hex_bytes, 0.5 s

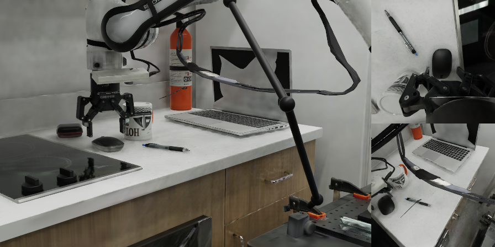R -205 281 1263, 0 100 -1, -86 0 -52, 83. Camera 316, 0 20 98, 100 0 0

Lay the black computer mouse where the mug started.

8027FD887800800800010
